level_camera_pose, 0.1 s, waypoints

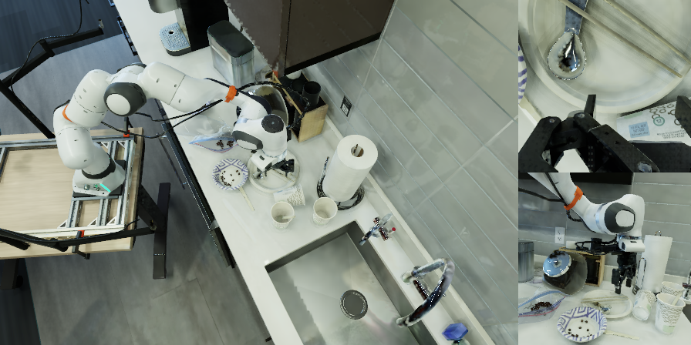R 64 1211 614, 7 100 -1, 100 -7 -6, 77. Camera 1307, 0 89 46, 100 0 0
R516803404507600499600493494077

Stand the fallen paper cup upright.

R521804401511599498592489464077
